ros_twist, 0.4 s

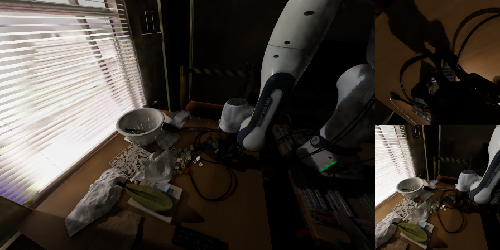R 406 28 21, 1 0 -100, 57 82 0, 45. Camera 476 481 596, 20 -74 -64, -97 -26 1

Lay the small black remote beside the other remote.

twist: {linear: {x: -0.002, y: 0.027, z: 0.097}, angular: {x: 0.00, y: 0.00, z: 0.06}}
gripper: {position: 0.004}
